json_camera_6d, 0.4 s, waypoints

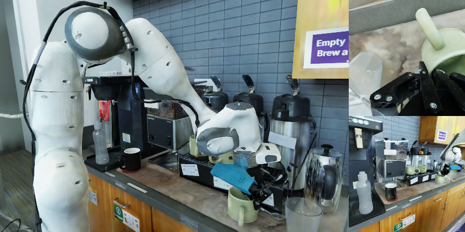R 258 282 728, 25 91 34, -55 -15 82, 8. Camera 498, -2 -98 -19
{"arm": {"position": [0.258, 0.282, 0.728], "rotation": [-0.797, 0.390, -0.462, -0.550, -0.154, 0.821], "gripper": 0.008}}

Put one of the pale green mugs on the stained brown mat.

{"arm": {"position": [0.264, 0.286, 0.730], "rotation": [-0.797, 0.401, -0.452, -0.543, -0.146, 0.827], "gripper": 0.000}}
